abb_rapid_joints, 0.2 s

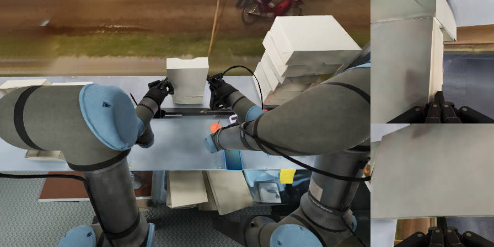R joints -63 -123 -124 57 93 -86, 647 -107 195, 84 51 -15, 17 1 99, 0. L joints -89 -124 -125 62 69 179, 640 84 194, 93 -33 -15, 33 94 -6, 0. Camera 89 -3 737, 49 1 -87, 0 -100 -1
T_ROB_R: MoveAbsJ [-63.1,-123.5,-123.8,57.5,93.0,-86.2], vmax, fine, tool0;
T_ROB_R: g_MoveTo 0.2;
T_ROB_L: MoveAbsJ [-89.2,-124.2,-125.3,61.7,68.7,179.1], vmax, fine, tool0;
T_ROB_L: g_MoveTo 0.0;

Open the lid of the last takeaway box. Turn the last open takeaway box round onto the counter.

T_ROB_R: MoveAbsJ [-62.6,-123.7,-124.0,58.5,93.0,-86.0], vmax, fine, tool0;
T_ROB_R: g_MoveTo 0.4;
T_ROB_L: MoveAbsJ [-89.3,-124.5,-125.4,62.3,68.4,179.1], vmax, fine, tool0;
